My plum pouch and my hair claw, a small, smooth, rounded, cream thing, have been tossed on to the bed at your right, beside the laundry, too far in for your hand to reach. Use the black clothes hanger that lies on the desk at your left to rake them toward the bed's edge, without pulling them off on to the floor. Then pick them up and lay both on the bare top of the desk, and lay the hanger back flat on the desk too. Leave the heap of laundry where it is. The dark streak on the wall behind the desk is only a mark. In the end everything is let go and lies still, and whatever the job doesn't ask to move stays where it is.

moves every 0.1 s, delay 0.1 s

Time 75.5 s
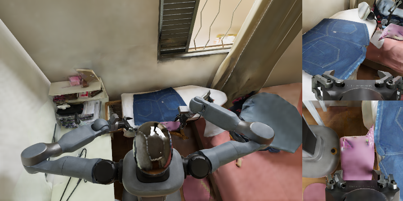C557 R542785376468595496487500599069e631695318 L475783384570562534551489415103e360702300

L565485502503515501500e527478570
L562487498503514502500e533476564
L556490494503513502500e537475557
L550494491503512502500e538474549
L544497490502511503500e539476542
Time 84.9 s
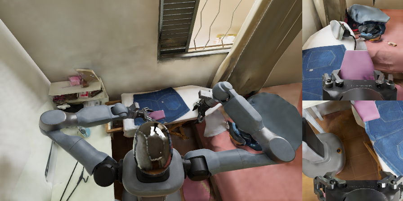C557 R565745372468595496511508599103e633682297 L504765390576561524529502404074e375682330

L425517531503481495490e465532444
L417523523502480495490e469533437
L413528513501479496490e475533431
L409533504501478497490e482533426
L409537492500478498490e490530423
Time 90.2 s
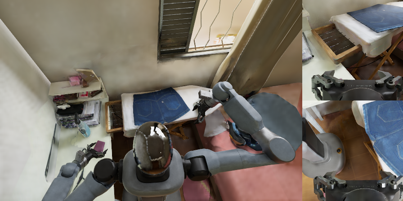C557 R565745372468595496511508599103e633682297 L409797347539561569587499451103e385701219

L505493501e506506495
hold
hold
hold
R500501503500501501500e501502500
R501507512501504504500e502508501
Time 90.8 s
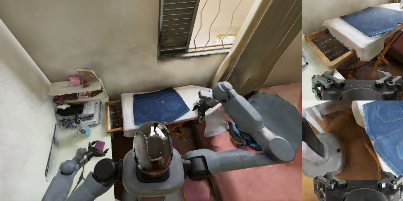C557 R565745372468595496511508599103e633683297 L412793347542561567585499447103e387701218

R504515524501509509500e504517501
R509525533501514512500e505526500
R517536541501519514500e506533498
R528547545500524515500e505537494
R545561544499530515500e504541489
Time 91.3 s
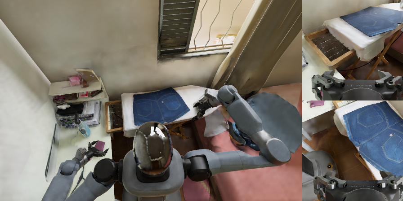C557 R570759390449585511536510593103e635696295 L412793347542561567585499447103e387701218

R563575538497535513500e502543482
R582591523495539509500e500539475
R598602503493541504500e497539469
R610611476491543501500e495536463
R570570475493526500500e496519476
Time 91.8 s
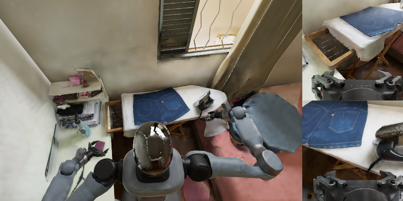C557 R607799400453580539582522554103e636714285 L412793347542561567585499447103e387701218

R574570456492525497500e495516474
R599583433490534493500e492517465
R574571435489525496500e493513472
R567557427490522495500e493508475
R583558406489528490500e490506468
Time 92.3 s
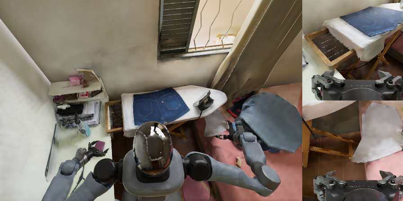C557 R646836375479588542598520506103e632723270 L412793347542561567585499447103e387701218

R561550414489521493500e492505474
R547534422491516494500e493502479
R553528418491518491500e492501479
R550532400488518492500e491501476
R528516440493510496500e495500487
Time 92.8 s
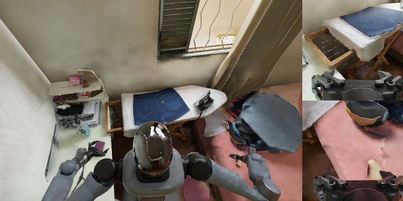C557 R676858330506596528594504467103e628725258 L412793347542561567585499447103e387701218

R513503480498504498500e499500496
R504500496
hold
hold
hold
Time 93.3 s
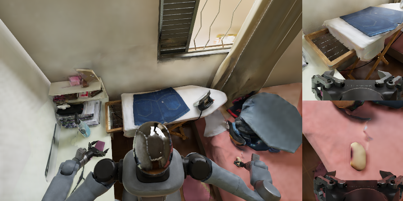C557 R681860320510597524592500461103e627725256 L412793347542561567585499447103e387701218

hold
R503503504500499500475
R505507508500499500475
R508508511500499499482
R507505509e506500516
R505507506e506500516
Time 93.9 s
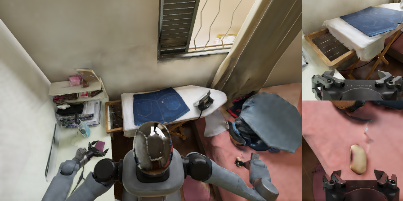C557 R682863323510597524593500462079e628728259 L412793347542561567585499447103e387701218

R506511504499498500500
R505513505
R507509507
R504510504
R502514500
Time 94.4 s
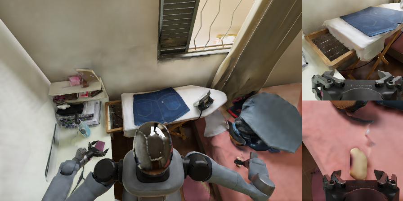C557 R684868326509597524593500464079e629731265 L412793347542561567585499447103e387701218

R501515499
R502508500500500500460
R502502500500500500460
R502500500500500499460
R501500500500500499460
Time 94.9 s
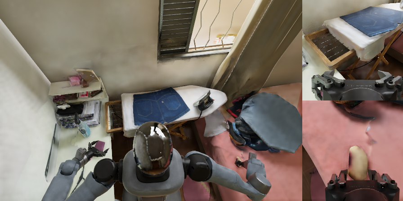C557 R684872325509597524593500464047e627736267 L412793347542561567585499447103e387701218

R500500500500500500460
R500500500500500500460
R501500500500500500460
R499488501
R497476503
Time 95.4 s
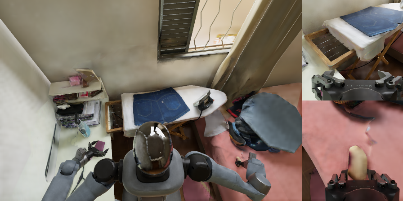C557 R684871325510597524593500463046e628731266 L412793347542561567585499447103e387701218

R487462505500495500490e514450496
R475455505500491500490e514438496
R465457503499486500490
R458459502499485501490
R458459502499485501490
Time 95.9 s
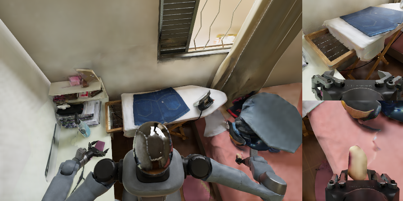C557 R675852327508596525597499475046e631712261 L412793347542561567585499447103e387701218

R459459502500485501490
R459459503500485501490
R460458503500486501490
R460458504500485501490
R460458503500485500490
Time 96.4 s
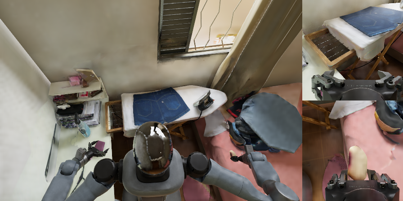C557 R657831328500597525600499502046e626699249 L412793347542561567585499447103e387701218

R475476503500491500490e490493484
R489493502e496502492
R498499501
hold
hold
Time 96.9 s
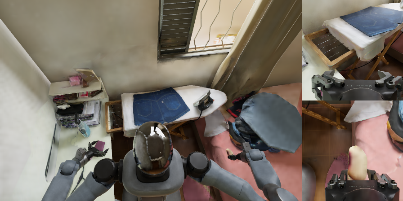C557 R649822329498597525599499512046e623695244 L412793347542561567585499447103e387701218

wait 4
R493500508501498501490e502502503
R475499529502492504490e508507513
R447496556504482507490e517513528
R421489577506473509490e522517542
R401480585507467509490e524519554
R386469582507462508490e523517566
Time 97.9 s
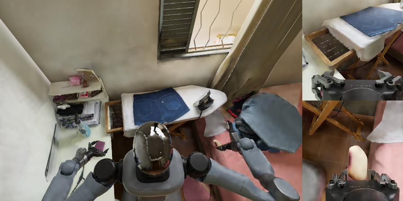C557 R624820352480594527591508540046e629700256 L412793347542561567585499447103e387701218

R378461568506458507490e518512574
R379454552506456504490e512505579
R387452533506457501490e504497580
R399453515505458498490e497491577
R415460500504461495490e491485571
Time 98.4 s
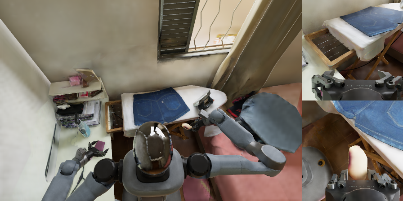C557 R566799379458590511538507592046e636702293 L412793347542561567585499447103e387701218

R436464495504466493490e487479562
R453472491504472492490e485480549
R468481491503479493490e487484535
R482488493502488496490e492490520
R493495498501496499490e497495507
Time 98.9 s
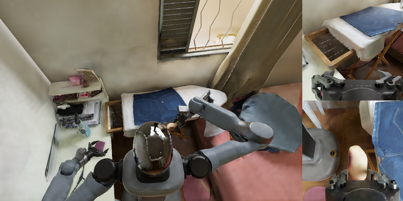C557 R539784376467594496489500599045e631695319 L412793347542561567585499447103e387701218

hold
hold
hold
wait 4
L502500502e499501501
L505498507501501500500e494502505
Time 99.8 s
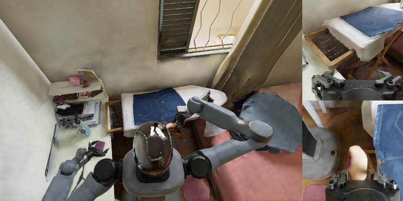C557 R538784375468595496487500599045e630694321 L412793347542561567585499447103e386701219

L512496514502503498500e487504512
L518494521502505497500e479506520
L522493527503507497500e474507528
L526491531503508497500e470508535
L532489534503509496500e468508542
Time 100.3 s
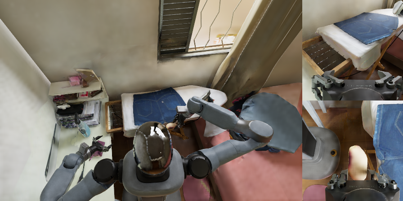C557 R538784375468595496487500599045e630694321 L421790357550557565580498440103e377704229

L538488535502510496500e468508549
L543487535502511497500e469506556
L548485535502512497500e471503563
L553484533501513497500e475501570
L556484530501513498500e481498574
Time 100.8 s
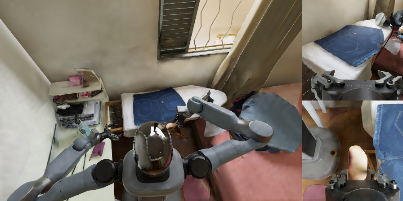C557 R538784375468595496487500599045e630694321 L447782377567550554565495424103e362706261

L560484526501514499500e487493577
L562485520500514500500e495489579
L564487514500514501500e502486579
L562487510500514503500e510481577
L562489505500514504500e517479575
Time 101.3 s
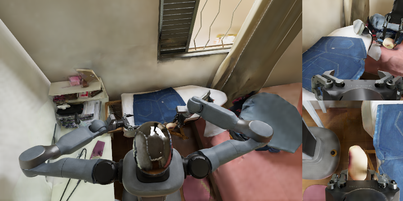C557 R538784375468595496487500599045e630694321 L476775385578550538546495411103e359702297

L560492500500513504500e524477570
L557495495500512505500e530475564
L552498491500511506500e534474558
L548500488500511507500e537474551
L542503487500510507500e538476544
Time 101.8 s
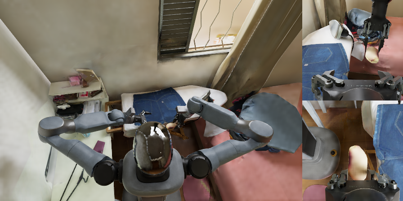C557 R538784375468595496487500599045e630694321 L506772383580557519526497403103e373690330

L536504487500509506500e537477536
L530505487500507506500e535480529
L524505489501506506500e531483523
L519505490501505505500e526486517
L513504494501503503500e519490512
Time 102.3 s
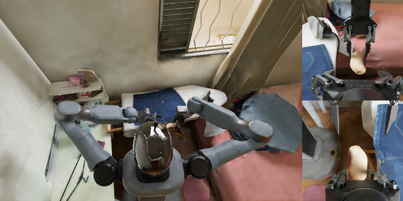C557 R538784375468595496487500599045e630694321 L523774375576565508512499401103e390679347

L507503496e511494507
L503501499e504498502
L502499500
L502499500
L502499500
L502499500
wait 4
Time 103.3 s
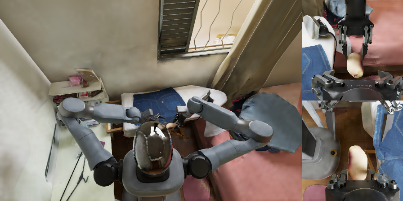C557 R538784375468595496487500599045e630694321 L526775374574566507510500401103e395677350

L504503500500500501472
L507506501500500501472
L505506500500500500479
L504506501499500500494
L506506501
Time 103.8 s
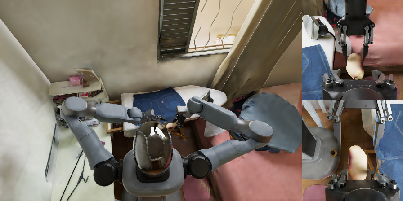C557 R538784375468595496487500599045e630694321 L528777374574567507510500401076e397678352

L506506501
L505505501
L505505501
L505504501
L504503500
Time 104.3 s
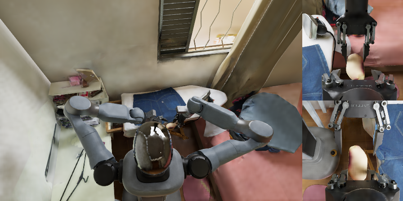C557 R538784375468595496487500599045e630694321 L531779375574567507510499400076e400680355

L503503500
L503503500
L503503501
L504503501
L503503501
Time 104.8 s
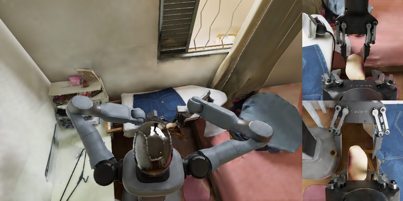C557 R538784375468595496487500599045e630694321 L533781375574567507510499400076e402681356

L503503500
L503503501
L504503500
L503503501
L503503500
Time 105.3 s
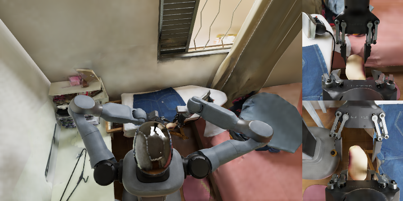C557 R538784375468595496487500599045e630694321 L534782375574567507510499400075e403682357

L503503501
L502502500500500500460
L501501500501500500460
L500500500500500500460
L500500499500500500460
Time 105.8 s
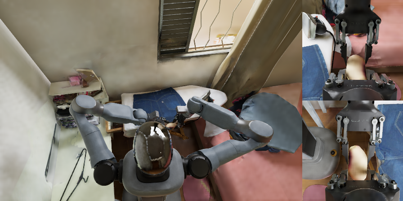C557 R538784375468595496487499599045e630694321 L535783375574567507510500401048e404683358

L500500498500501500460
L500500498500501500460
hold
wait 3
R500500500500500500530
R500500500500500500530
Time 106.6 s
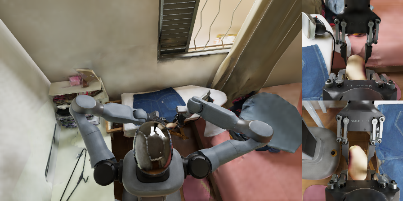C557 R538784375468594496487500599046e630694321 L535783375574567507510500400048e404683358

R500500500500500500527
R500500500500500500510 L500500502
L500500502
L500500502
hold
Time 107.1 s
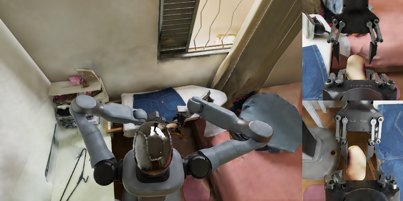C557 R538784375468594496487500599075e630694321 L535783375574567507509499400048e405683358

hold
R502495500
R504489501
R505485502
R504489502
R510479501499503500500 L493491500
R516467499498505499500 L487482499
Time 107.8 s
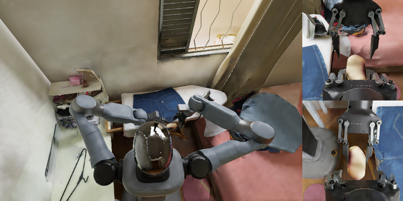C557 R540778375468595495487501599075e631693318 L535783375574566507509500400048e403682357

R518459501499509500528 L478470498
R518460498498511500528 L473464496
R518461496497511500520e504493480 L471460497
R519460497497511500506e501473479 L471460496
R512476500499507500500 L483477497
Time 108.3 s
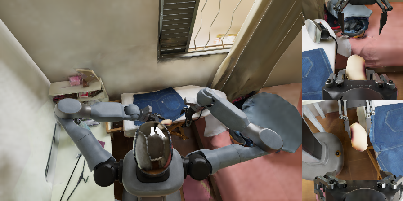C557 R549759373468594495502506600102e633691310 L523766375575566507510499400048e392673346

R506490503 L494494498
L498502496
L498502498
L498502498
L498502498
L499501499
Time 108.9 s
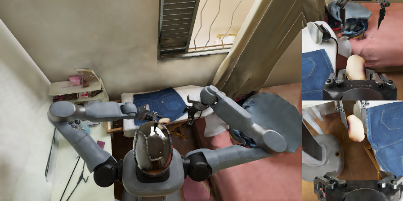C557 R551755373468595496506506600103e633687306 L521762374575566507510500400048e388671341

hold
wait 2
L499500502500499500490e498501499
L495499507500498498490e493506496
L489499514500496495490e485512491
L482499521501493493490e478518486
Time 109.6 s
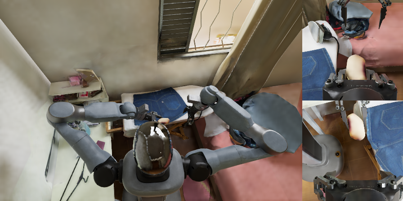C557 R551755373468595496507506600103e633687306 L519762376575565508511499401048e385673339

L475501527501491491490e473523481
L467503529501490490490e470528475
L456508531501489490490e467531468
L447513529502487490490e467533460
L437520526502485491490e468535452
